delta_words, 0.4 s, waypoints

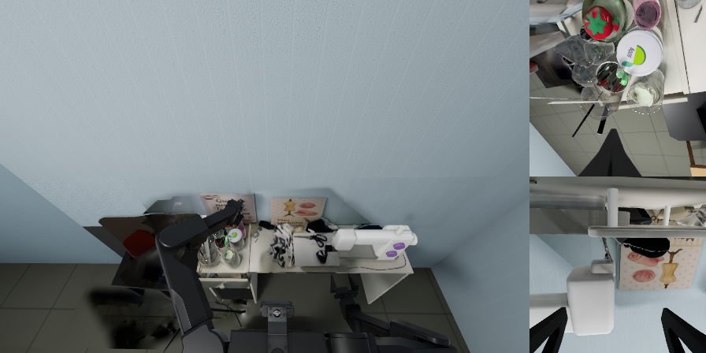R 338 1176 370, -7 10 99, -100 0 -7, 82. L -218 1016 583, -29 96 2, 88 28 -38, 0. Camera 1292, -3 74 67, 100 3 0

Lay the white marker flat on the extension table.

R right 0 open 1 L right 18 down 3 near 1 cw 2 tipleft 1
